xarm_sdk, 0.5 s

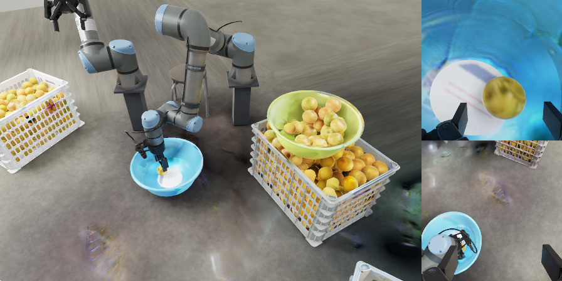R 371 -363 740, 51 2 -86, 0 -100 -2, 88. L 402 -140 65, -1 0 -100, -86 -52 0, 80. Camera 1393 104 1114, -74 1 -67, 4 100 -3
right.set_servo_cartesian([370.6, -362.6, 739.6, -178.4, -30.7, -1.0])
right.set_gripper_position(850)
left.set_servo_cartesian([401.9, -139.8, 64.8, 179.8, 0.4, -58.9])
left.set_gripper_position(778)

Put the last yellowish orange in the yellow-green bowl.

left.set_servo_cartesian([401.2, -140.2, 43.0, 179.8, 0.4, -58.9])
left.set_gripper_position(772)
